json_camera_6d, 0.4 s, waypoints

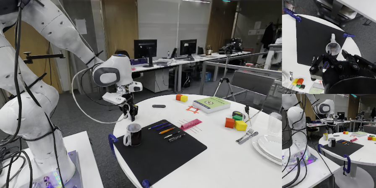R -64 133 780, 9 90 42, -75 -22 62, 48. Camera 578, -3 -93 -36
{"arm": {"position": [-0.064, 0.133, 0.780], "rotation": [-0.651, 0.374, -0.660, -0.754, -0.218, 0.620], "gripper": 0.048}}

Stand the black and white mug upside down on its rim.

{"arm": {"position": [-0.086, 0.223, 0.776], "rotation": [-0.650, 0.391, -0.652, -0.753, -0.215, 0.622], "gripper": 0.048}}
